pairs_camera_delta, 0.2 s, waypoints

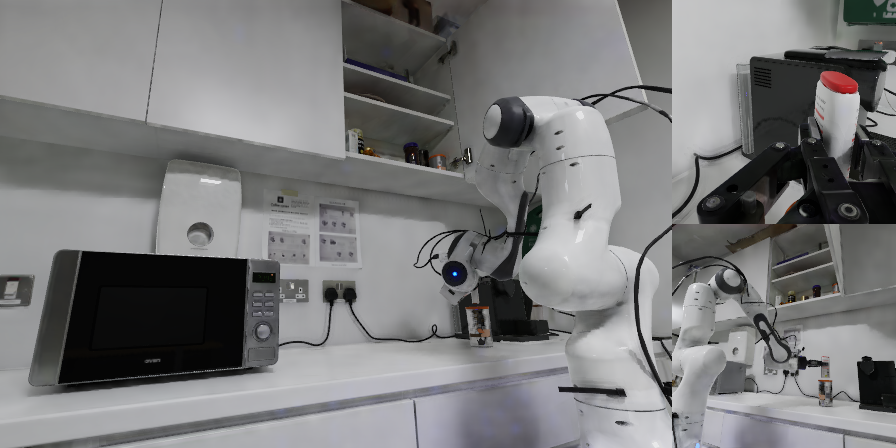R 495 211 1187, 50 22 84, 87 -15 -48, 24. Camera 131, -2 -97 25

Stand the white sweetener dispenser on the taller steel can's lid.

position x=+0 y=+10 z=-6 rotation rx=+0.1 ry=+0.1 rz=-0.1 grip=-24
